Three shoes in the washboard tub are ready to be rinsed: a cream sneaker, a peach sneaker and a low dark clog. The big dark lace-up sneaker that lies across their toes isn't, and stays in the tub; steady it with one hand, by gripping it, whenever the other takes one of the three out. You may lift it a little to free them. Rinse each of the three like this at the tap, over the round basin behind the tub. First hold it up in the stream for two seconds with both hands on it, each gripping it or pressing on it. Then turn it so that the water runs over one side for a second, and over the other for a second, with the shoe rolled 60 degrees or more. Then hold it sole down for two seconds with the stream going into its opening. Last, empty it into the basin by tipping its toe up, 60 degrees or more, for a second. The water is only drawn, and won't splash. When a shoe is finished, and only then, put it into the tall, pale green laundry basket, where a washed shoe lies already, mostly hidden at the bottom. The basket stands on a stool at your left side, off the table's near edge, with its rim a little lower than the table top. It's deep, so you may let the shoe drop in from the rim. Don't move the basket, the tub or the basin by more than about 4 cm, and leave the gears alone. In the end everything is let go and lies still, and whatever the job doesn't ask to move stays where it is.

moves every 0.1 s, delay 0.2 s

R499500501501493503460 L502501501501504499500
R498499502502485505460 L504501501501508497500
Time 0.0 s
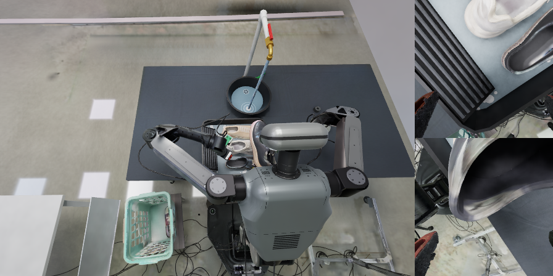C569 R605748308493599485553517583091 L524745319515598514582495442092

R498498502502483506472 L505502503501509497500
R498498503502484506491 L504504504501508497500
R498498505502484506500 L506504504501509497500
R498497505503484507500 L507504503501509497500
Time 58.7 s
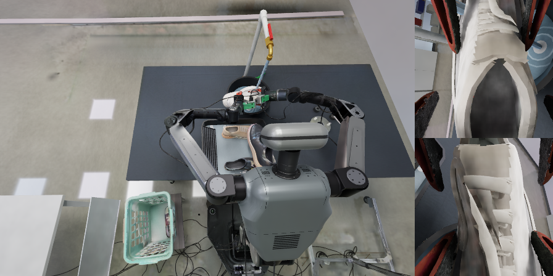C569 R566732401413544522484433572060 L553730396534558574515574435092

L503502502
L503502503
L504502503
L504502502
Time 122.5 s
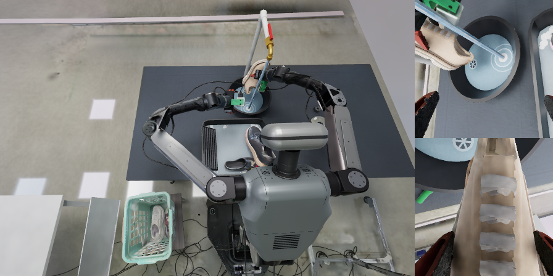C569 R580731439473577558405471495063 L543717385559568544499555417091

R501497504
R500496503
R500497502
R500498502
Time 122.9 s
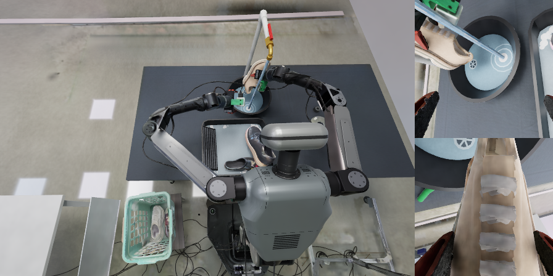C569 R580730439474577558404471495063 L543717385559568544499555417091

hold
hold
hold
hold
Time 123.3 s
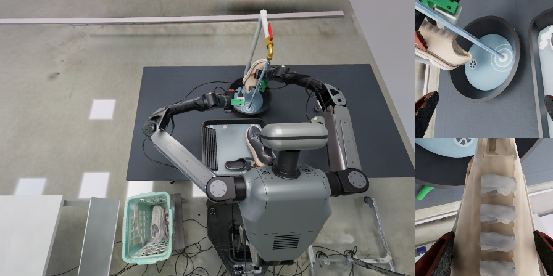C569 R580730440474576559404472494063 L543717385559568544499555417091

hold
hold
hold
hold
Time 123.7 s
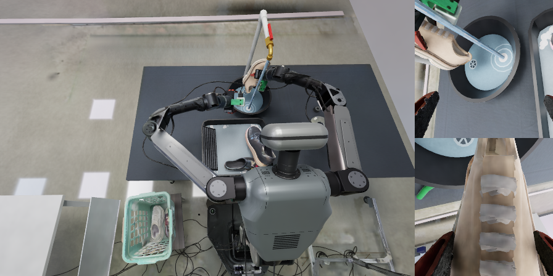C569 R580730440474576559404472494063 L543717385559568544499555417091

hold
hold
hold
hold
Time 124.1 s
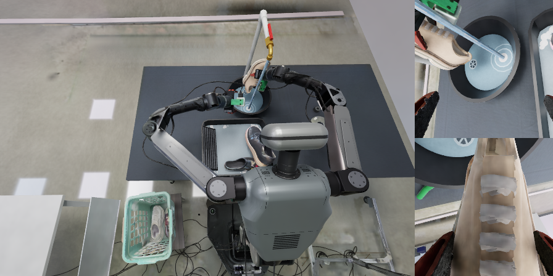C569 R580730440474576559404472494063 L543717385559568544499555417091

R498502496498500503490
R492508488494501510490
R485515475487504520490
R481521462480506528490
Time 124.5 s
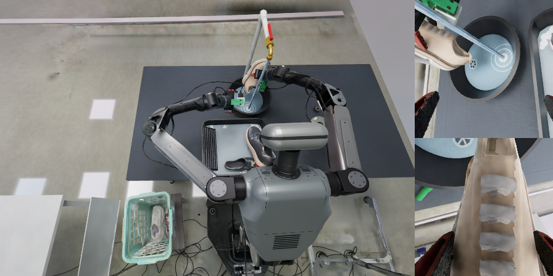C569 R579730439472576558405469495063 L543717385559568544499555417091

R480523452474509533490
R482519447470511535490
R484512445467513536490
R488505447465514534490
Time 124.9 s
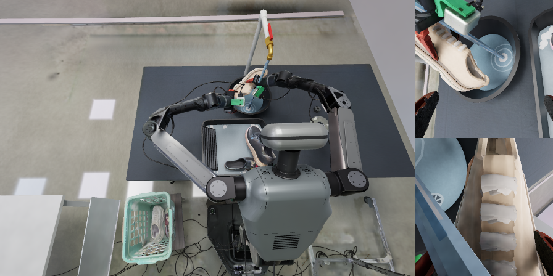C569 R570735423446574540426435520063 L543717385559568544499555417091

R492499452465513530490
R497496461468512526490
R499495471475509520490
R501499482484506512490
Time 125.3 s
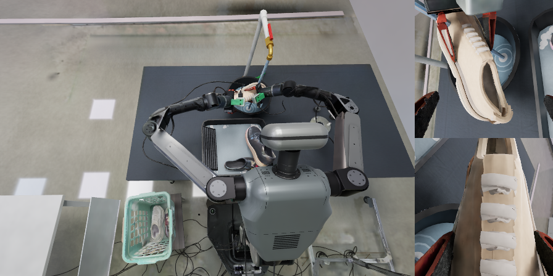C569 R564734404421558521466431564063 L543717385559568544499555417091

R501502491493503505490
R500503495497501502490
R499502496498500502490
R499503496497500502490
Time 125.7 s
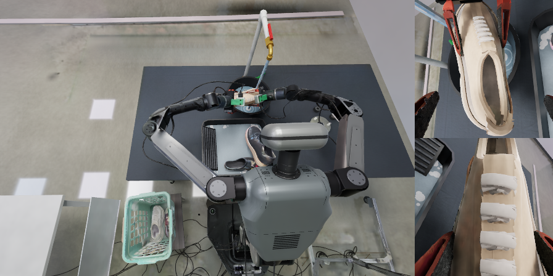C569 R564732398416551517480440577063 L543717385559568544499555417091

R499503497498500502490
R500503497
R500502498
hold
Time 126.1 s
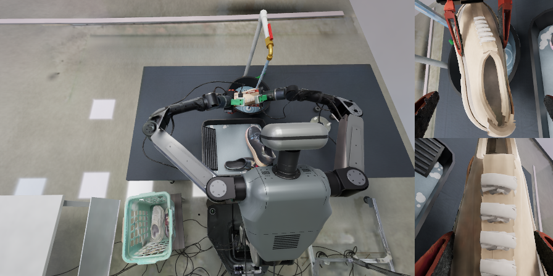C569 R564732398415550517480440578063 L543717385559568544499555417091

hold
hold
hold
L504503503500495501500
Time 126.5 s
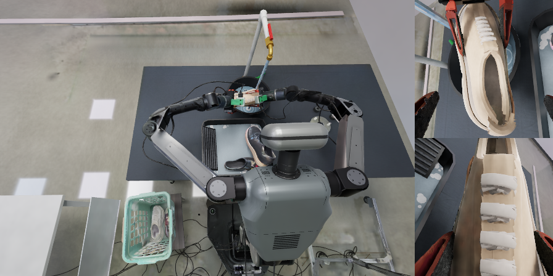C569 R564733398415550516481441578063 L543717385559568544499555417091

L507507505501491501500
L512510504501493501500
L513513502500494500500
L512513503500494500500
L512514503500495501500
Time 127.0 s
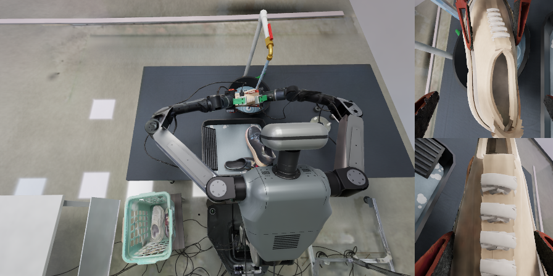C569 R564733398415550516481441578063 L544719388552567552510556418091

L512514504500495501500
L512513503500495500500
L509510501
L508509501
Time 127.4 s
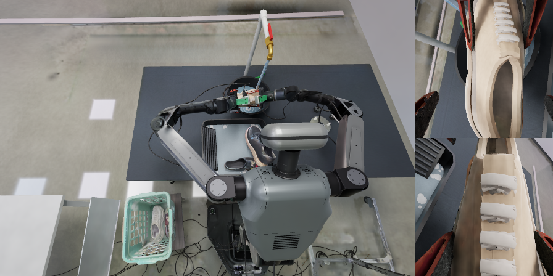C569 R564733398415550516481441578063 L547723390547567558517558420091

L507509503
L506509504
L506509503
L506509504
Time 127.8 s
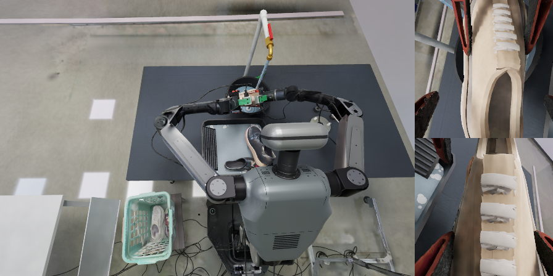C569 R564733398415550516481441578063 L550725392546567559518558420091

L506509503
L505508502
L505507502
L504506503
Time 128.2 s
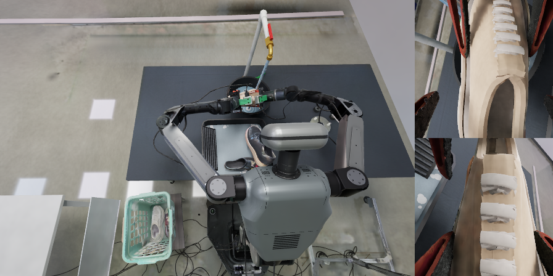C569 R564733398415550516481441578063 L551727393545567559518558420091

L505506502
L504506502
L504505501
L504505501
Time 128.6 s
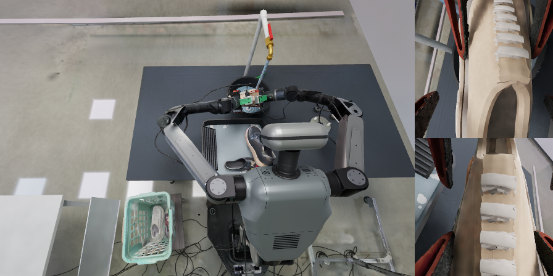C569 R564733398415550516481441578063 L552729394545567559518557420091

L504504501
L504505501
L503505501
L503505501
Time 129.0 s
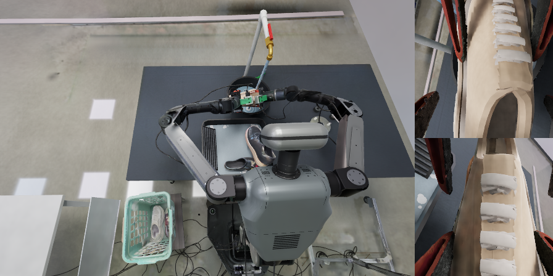C569 R564733398415550516481441578063 L552730395545567559519557420091

L503504501
L504504501
L504505501
L504505501
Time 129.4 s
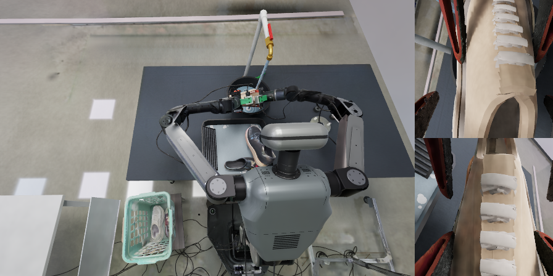C569 R564733398415550516481441578063 L553730396545567559519557420091

L504505501
L504505501
L503504500
L502503500499501500460
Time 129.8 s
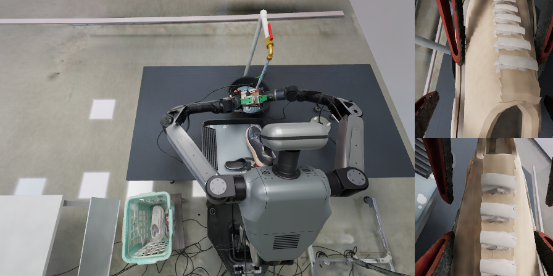C569 R564733398415550516481441578063 L554731396545567559519557420091

L502502500499500500460
L502502500500500500460
L502502499500501500460
L502502499500501500460
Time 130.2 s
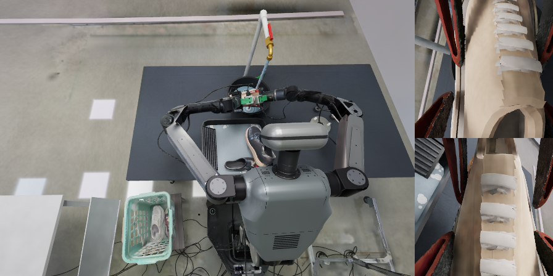C569 R564733398415550516481441578063 L554732397545567558518557420065

L502501499500500500460
L501501499
hold
hold
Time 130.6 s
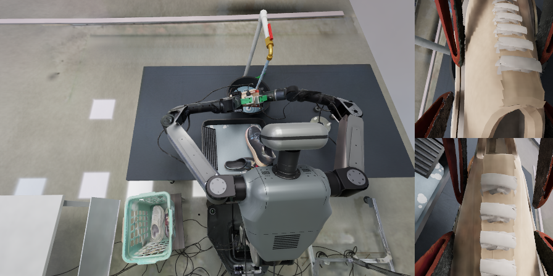C569 R564733398415550516481441578063 L554732397545567559518557420065

hold
R500500500500500500529
R500500500500500500529
R500500499500500500522
R501504499499500499505 L501495502
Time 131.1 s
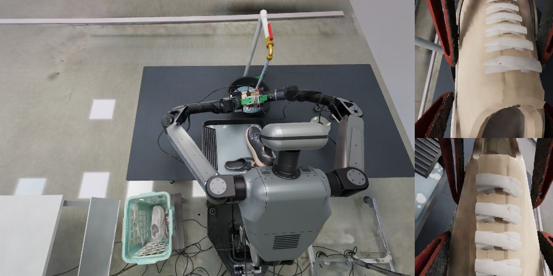C569 R564732398414549517481440578077 L554733396545568558518557420065

R501505499 L501493503
R501505498 L501494503
R501504498 L501494503
R505500498 L496493501
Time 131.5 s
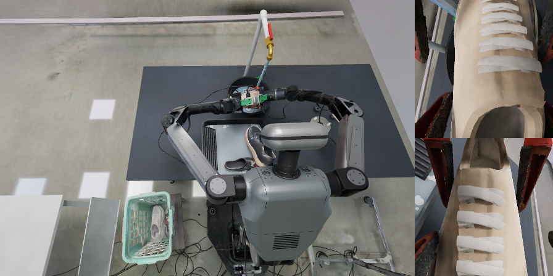C569 R564731398414548517482440578090 L554734396545569557518556419065

R509495498 L491492500
R508495498 L492495499
R509493500 L488496501
R509493499 L489496500
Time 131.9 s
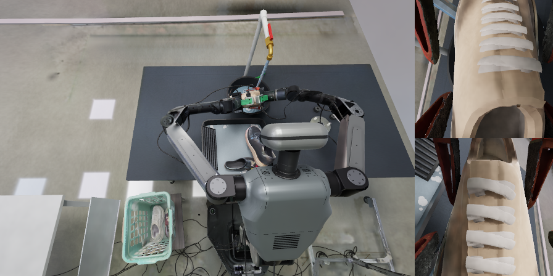C569 R565731397414549516481441579090 L554732396546568558518557419065

R509493499 L490495499
R509494500 L490495499
R508494500 L490496499
R507494500 L491496500
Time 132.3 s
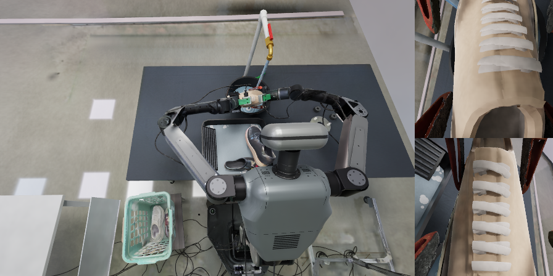C569 R568729397414549516482441579090 L550731395545568558518557420065

R507494499 L492497500
R506495499 L493497500
R506496500 L493497499
R506496500 L493497500
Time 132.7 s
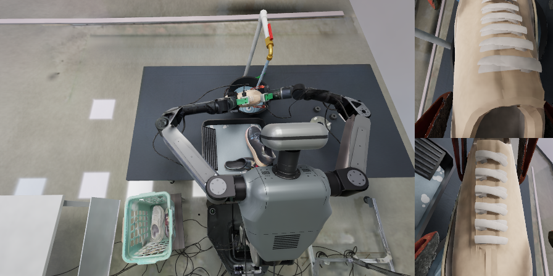C569 R570727396414549516482441579090 L548730395545568558518557420065

R506496499 L494497500
R505496499 L494497500
R504497500 L495497499
R504498500 L496498500
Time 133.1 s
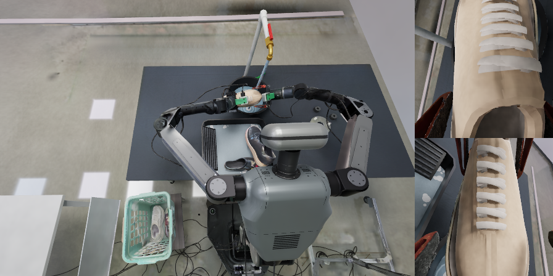C569 R571725396414549517482441579090 L546729394545568558518557420065

R504498500 L496498500
R504498500 L496498500
R503497500 L496498500
R503497499 L496498500
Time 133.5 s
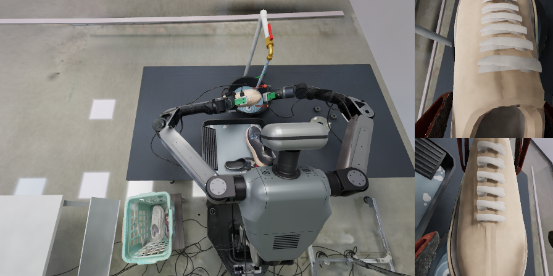C569 R572725396414549517482441579090 L545729394545568558518557420065

R503498499 L496498500
R504498500 L497498500
R504498500 L497498500
R504497500 L497498499
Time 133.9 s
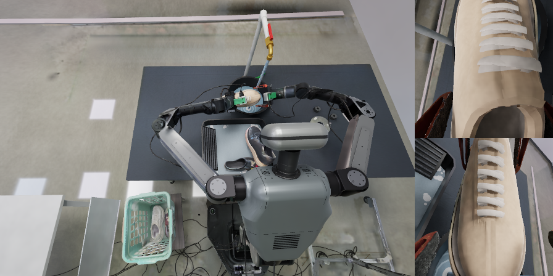C569 R573724396414549517481441578090 L544729394545568558518557420065

R503497499 L496498499
R503498499 L496498500
R503498500 L496498500
R504498500 L496498500
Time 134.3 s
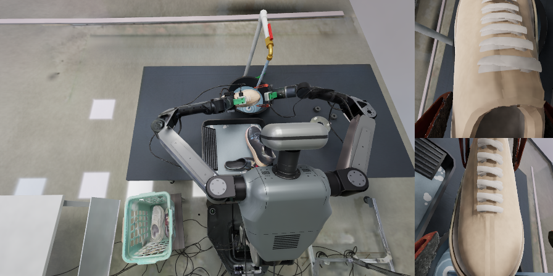C569 R574723396414549517481441578090 L543728394545568558518557420065

R503499500 L497499500
R502500500
hold
hold
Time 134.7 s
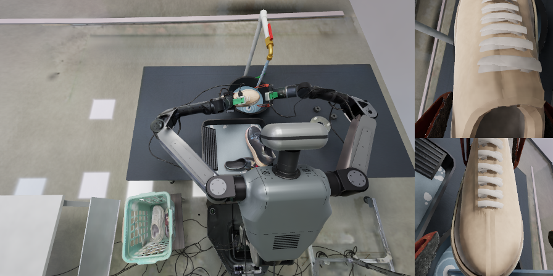C569 R574723396414549517482441579090 L543728394545568558518557420065

L492499502499499501490
L471501506498495504490
L440501511498490508490
L406502513496484512490
L378501507494479514490
L359498494492477514490
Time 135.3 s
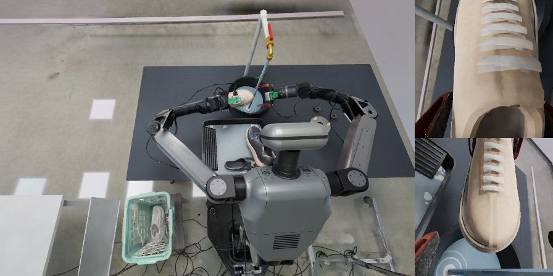C569 R574723396414549517482441579090 L530729395537573558518555419065

L349496476489476513490
L399495480493482507460
L401495465491482505460
L394495441486483503460
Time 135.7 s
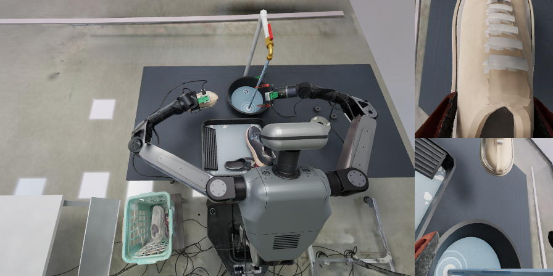C569 R574723396414549517482441579090 L481729390508584553529549418055

L374496415482478502460
L409496440490482501490
L429497433491485496490
L441499416488489492490
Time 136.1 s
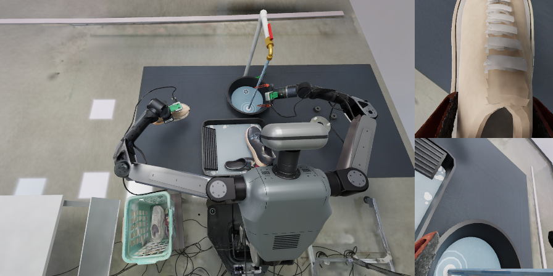C569 R574723396414549517482441579090 L444728367494593537543536417055

L436501395486486489490
L443502393488485488490
L466502406492488486490
L483503424495492486490
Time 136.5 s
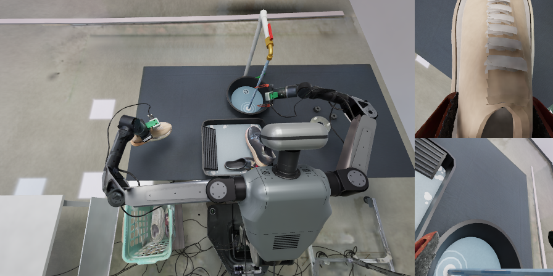C569 R574723396414549517482441579090 L422728336500598521556518419055

L492503443497494489490
L496502463498495493490
L500501482499498496490
L502501493
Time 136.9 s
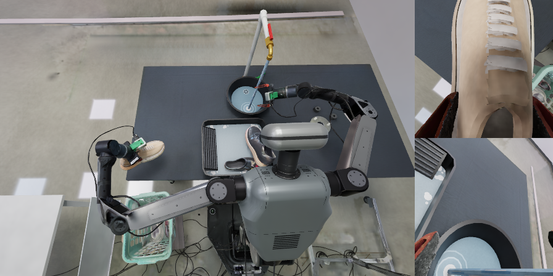C569 R574723396414549517482441578090 L415728310513598517564505424055

L503501497
L503501497
L503501497
L503501497
L502501497
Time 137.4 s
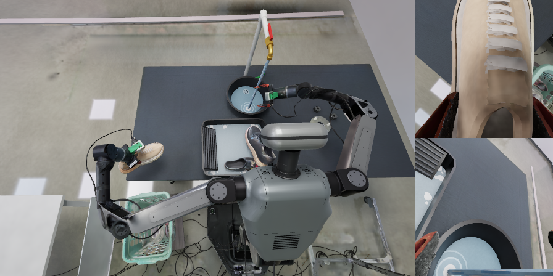C569 R574723396414549517482441578090 L415728308514597518565504424055

L501501498
L501501498
hold
hold
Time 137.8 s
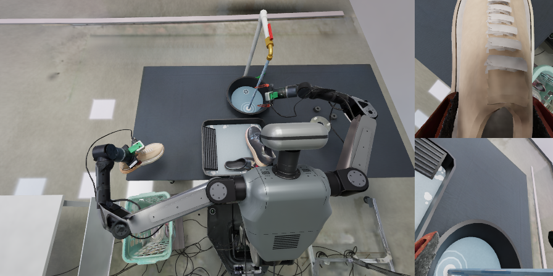C569 R574723396414549517482441578090 L415728307515597517565503424055

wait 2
L495500496501497499490
L480499483504490498490
L460500461509481496490
L445506435514470494490
L443518409517462491490
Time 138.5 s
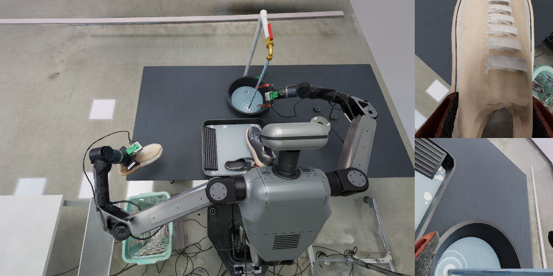C569 R574723396414549517482441578090 L411728304516597520570503428055

L453536388519458488490
L473556374520456485490
L500577373521456483490
L529591383520458481490
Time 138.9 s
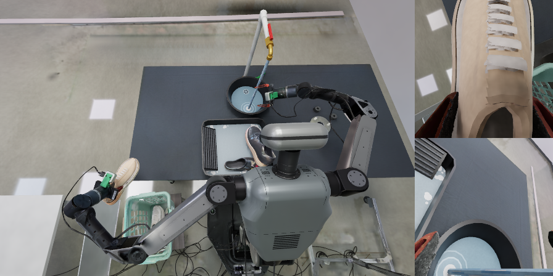C569 R574723396414549517482441578090 L391736269510588547595505469055

L550597403518462481490
L561590429516469482490
L557572456513477486490
L540544479509486491490
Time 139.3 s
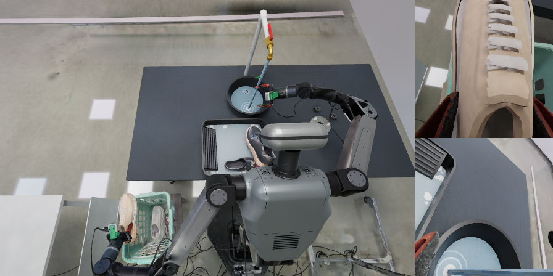C569 R574723396414549517482441578090 L402770226498573568597484520055

L517517496505494497490
L502501503
L497495505
L498495504
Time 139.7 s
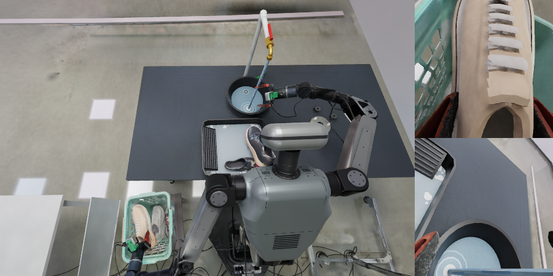C569 R574723396414549517482441578090 L416787217493567574589471535055

L498496504
L498496504
L499497503
L499497502
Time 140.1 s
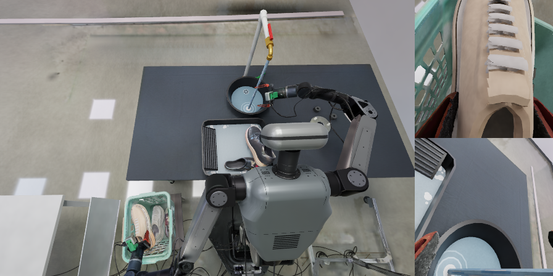C569 R574723396414549517482441578090 L415786217492567574589472535055

hold
hold
hold
hold
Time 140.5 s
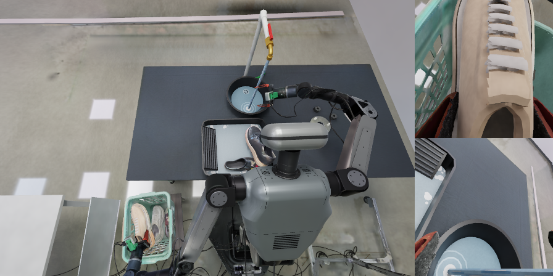C569 R574723396414549517482441578090 L415786218492566575590472534055

L500500500500500499538
L500500499500500499538
L499500499500500500529
L501503497498499500509
L503505495
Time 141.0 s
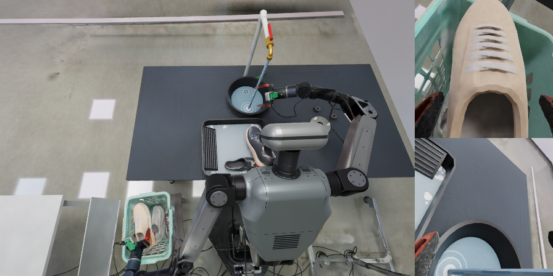C569 R574723396414549517482441578090 L414784219493565576590471533087

L503504496
L502503496
L501502498
hold
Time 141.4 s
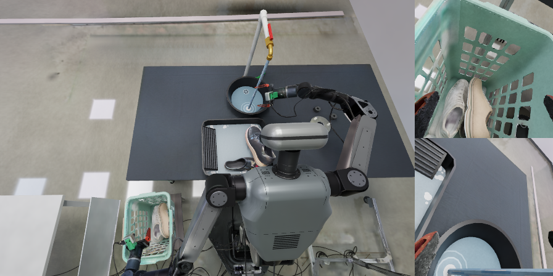C569 R574723396414549517482441578090 L414785219493566575590472533091

hold
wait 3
R498502491501497498500
R495509467503488493500
R494517437507476487500
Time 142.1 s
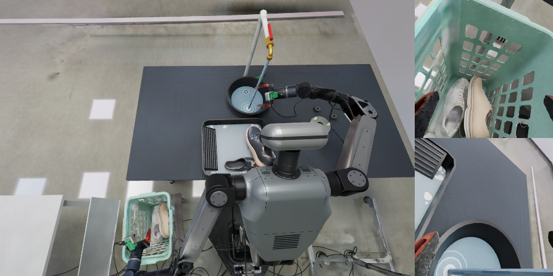C569 R574723395414549516481441578090 L415785219492566575590472534091

R499522413510467483500
R509524401512461481500
R521523400514459481500
R530520409514459483500
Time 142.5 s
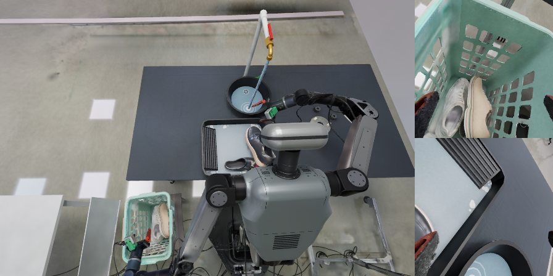C569 R574730367425565492443441557090 L415785219492566575590472534091

R534516425514463486500
R531511446511471490500
R521506468507482494500
R509502488503494498500
